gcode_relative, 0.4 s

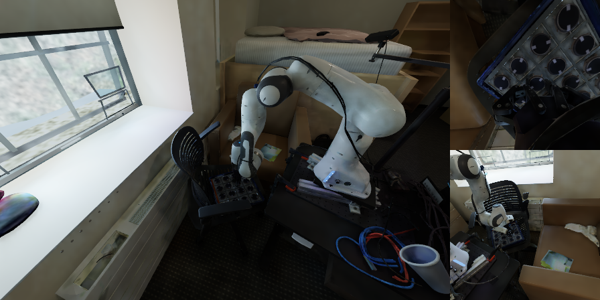R 437 75 -250, -3 -2 -100, -12 99 -2, 45. Camera 117 684 618, 44 -63 -65, -82 -57 0

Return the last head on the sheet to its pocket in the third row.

G91 G1 X-0.4 Y0.3 Z-0.5 A0.0 B0.0 C0.0 S31.3
